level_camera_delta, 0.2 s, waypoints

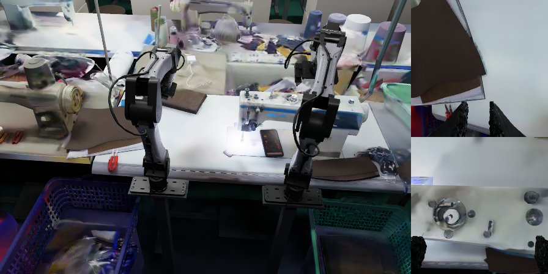R 374 667 1020, 2 88 47, 100 1 -6, 94. L -186 781 1083, -32 90 30, 93 36 -8, 21. Camera 986, 0 67 74, 100 0 0

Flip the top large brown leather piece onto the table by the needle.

L490532510499492520499
